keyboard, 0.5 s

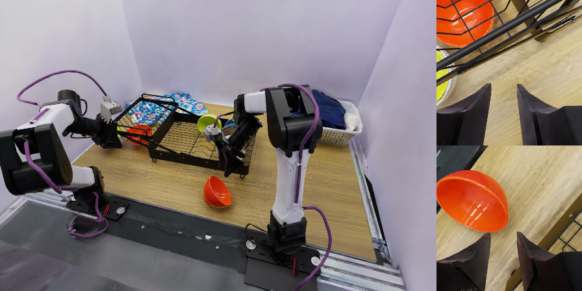R 18 562 538, -63 67 -39, -43 12 90, 34. L -375 538 657, 54 64 55, 72 0 -70, 34. Camera 652, 0 65 76, 100 0 0

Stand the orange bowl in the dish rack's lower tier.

R> a22 f23 s13
